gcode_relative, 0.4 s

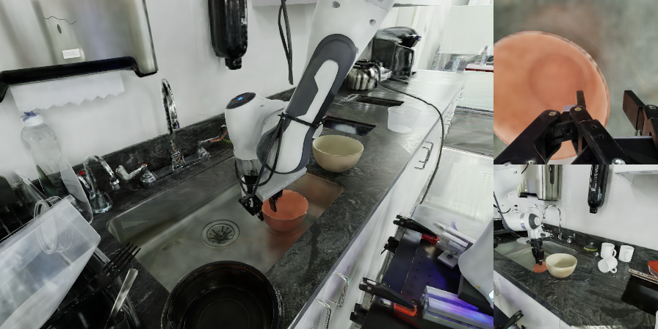R 499 100 81, -6 -20 -98, 27 94 -21, 42. Camera 152 579 570, 57 -66 -49, -76 -64 -3

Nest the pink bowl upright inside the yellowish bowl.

G91 G1 X-0.1 Y-0.4 Z0.2 A0.0 B0.0 C0.0 S42.5
